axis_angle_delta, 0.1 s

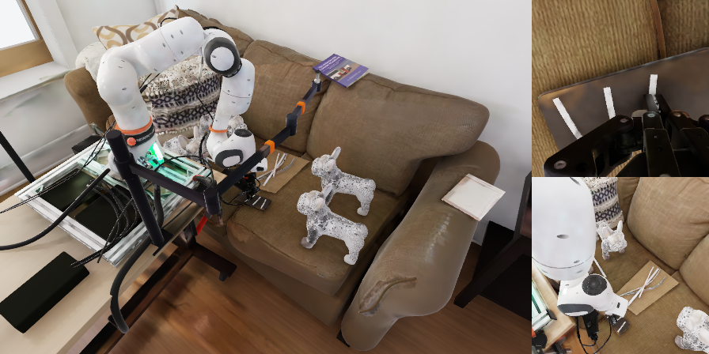R 235 -315 39, -5 -8 -100, 22 97 -9, 5. Camera -531 -898 1138, 59 38 -71, 55 -84 0

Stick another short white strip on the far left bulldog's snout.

position: 1.8 1.5 5.5; rotation: 0.99 -0.08 0.11 3.1; gripper: 0.0
